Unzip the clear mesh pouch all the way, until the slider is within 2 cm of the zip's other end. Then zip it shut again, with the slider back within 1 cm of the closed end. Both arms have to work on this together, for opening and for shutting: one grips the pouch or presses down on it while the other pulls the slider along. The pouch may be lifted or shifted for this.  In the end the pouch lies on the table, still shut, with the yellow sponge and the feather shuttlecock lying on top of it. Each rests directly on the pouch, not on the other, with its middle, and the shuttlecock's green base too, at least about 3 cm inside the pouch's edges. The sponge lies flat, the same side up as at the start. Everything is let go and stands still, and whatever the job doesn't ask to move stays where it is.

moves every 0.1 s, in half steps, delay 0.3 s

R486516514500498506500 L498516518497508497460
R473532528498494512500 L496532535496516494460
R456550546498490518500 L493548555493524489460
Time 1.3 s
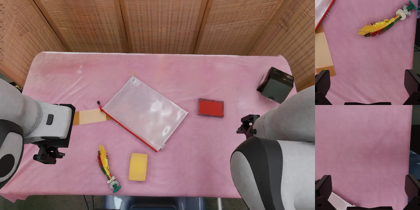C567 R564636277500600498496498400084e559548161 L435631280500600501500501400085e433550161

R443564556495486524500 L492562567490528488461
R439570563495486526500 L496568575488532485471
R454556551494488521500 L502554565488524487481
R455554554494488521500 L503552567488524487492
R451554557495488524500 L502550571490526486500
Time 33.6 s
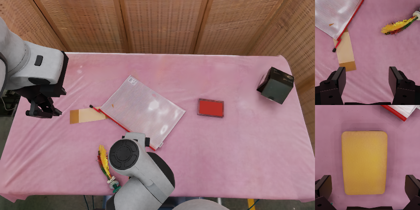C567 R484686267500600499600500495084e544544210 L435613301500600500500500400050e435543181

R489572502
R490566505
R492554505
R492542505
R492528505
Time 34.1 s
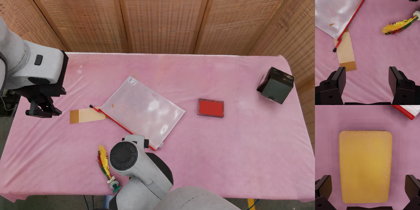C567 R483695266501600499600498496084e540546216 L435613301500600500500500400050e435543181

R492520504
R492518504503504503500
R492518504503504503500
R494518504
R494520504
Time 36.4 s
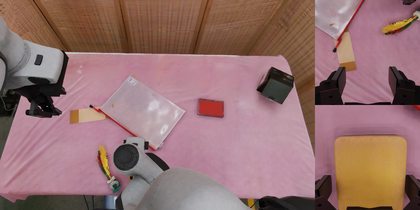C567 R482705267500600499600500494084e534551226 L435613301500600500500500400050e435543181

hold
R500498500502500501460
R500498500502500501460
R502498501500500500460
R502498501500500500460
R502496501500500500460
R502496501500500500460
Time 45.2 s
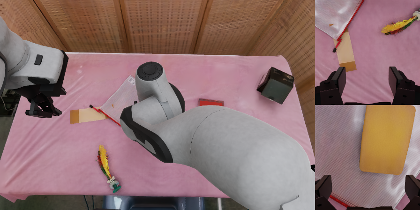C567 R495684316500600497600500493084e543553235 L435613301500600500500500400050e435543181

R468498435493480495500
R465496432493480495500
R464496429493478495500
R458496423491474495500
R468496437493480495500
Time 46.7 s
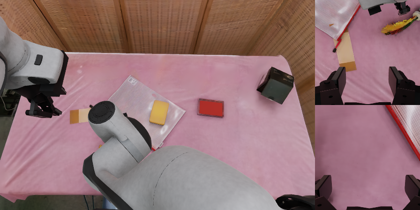C567 R472686279507599486593499536084e538550226 L435613301500600500500500400050e435543181

R459496432493476495500
R464498442493480495500
R465498449493484495500
R471500457495486496500
R473500464495486496500
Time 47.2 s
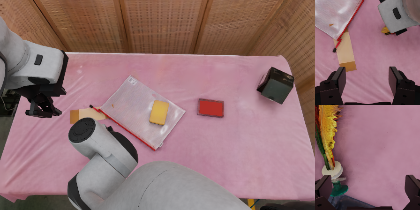C567 R465686266510598483587499549084e535550224 L435613301500600500500500400050e435543181

R473502469495488496500
R475502474495490496500
R477502481495492496500
R478504485495494496500
R479504488495494496500
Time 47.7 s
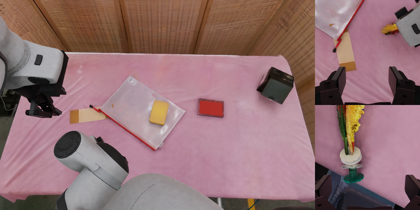C567 R460686257513598483582500557084e534550222 L435613301500600500500500400050e435543181

R477504487495494496500
R475502487495494496500
R477502492497496497500
R480502497
R484502503
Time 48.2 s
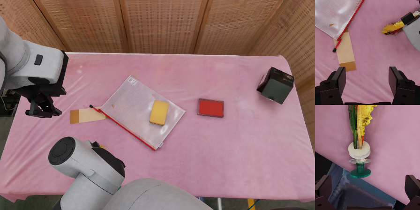C567 R459686253514597482580500560084e533550222 L435613301500600500500500400050e435543181

R485502505
R485502505
R488502504
R492504505
R496504505
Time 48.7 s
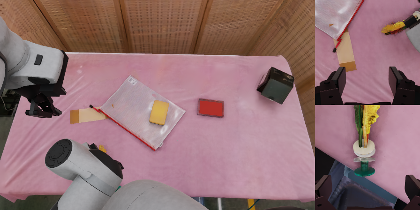C567 R458686252514597482579500561084e532551222 L435613301500600500500500400050e435543181

R501502504
R503500503
R505498504
R504498501
R504498501
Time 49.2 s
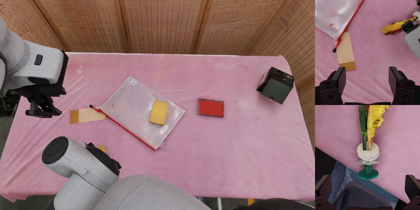C567 R456686252515597480579501561084e531552223 L435613301500600500500500400050e435543181

R504498501
R504498501
R504498501
hold
hold
R503526492500500500477
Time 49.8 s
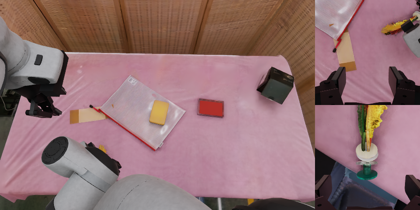C567 R456686253515597481579500562084e531552224 L435613301500600500500500400050e435543181

R505550487500500500477
R506564483499500502480
R504572482499500502489
R503570486
R502560490
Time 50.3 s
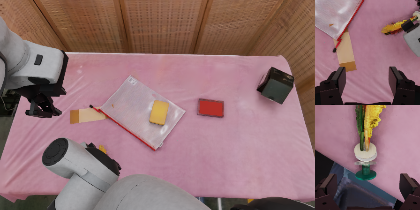C567 R457688252516597481579499562068e530552224 L435613301500600500500500400050e435543181

R499550491
R498538495
R498532495
R498528495
R498530495
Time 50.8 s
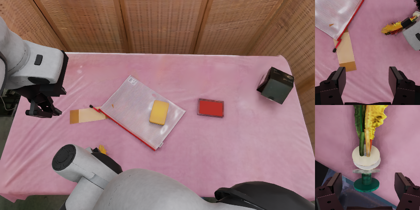C567 R458698250517597481579498562061e527556228 L435613301500600500500500400050e435543181

R498530493
R498532493
R498528495
R497522497
R497516497
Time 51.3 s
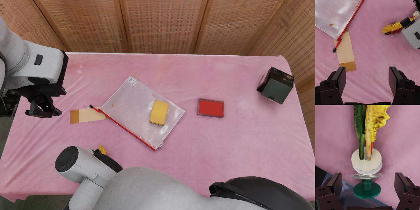C567 R458701249517597481579498562061e526557229 L435613301500600500500500400050e435543181

R496512499
R496512499
R499510497
R501508498
R501504498
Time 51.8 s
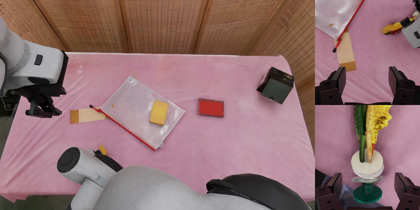C567 R458703249516597481579499562061e525558230 L435613301500600500500500400050e435543181

hold
hold
hold
hold
R499498502500500500460
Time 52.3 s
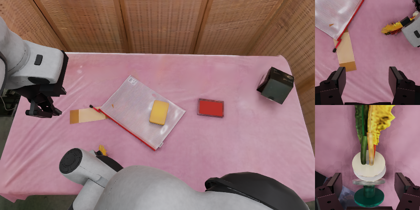C567 R458704249515597481579500562061e525558231 L435613301500600500500500400050e435543181

R499498502500500500460
R499498502500500500460
R500498500500500500460
R499498502500500500460
R500498500500500500465
R500498500500500500465
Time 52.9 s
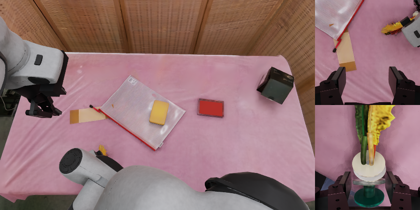C567 R458704249515597481579500561037e525558231 L435613301500600500500500400050e435543181

R500498500500500500465
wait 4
R499474502
R499450502
R509414522500504500490
R520386539498508499490
R529396560496510501490
R533418572495510502490
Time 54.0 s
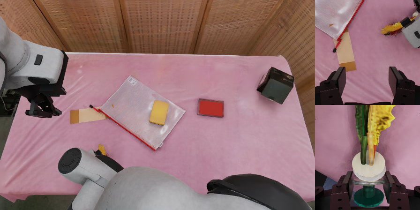C567 R458702250515597482579499561034e526557230 L435613301500600500500500400050e435543181

R534446574493510502490
R524472551491506501490
R521488553489506502490
R517494557489506502490
R517496570489508502490
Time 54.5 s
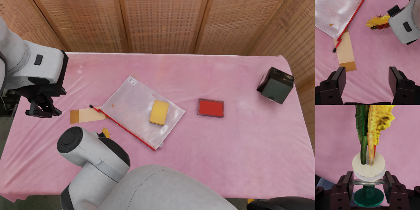C567 R463687264514598484584497555034e534551225 L435613301500600500500500400050e435543181

R511500557489506502490
R509504563489506502490
R507506569489506502490
R508506577489506502490
R504508563490504503490
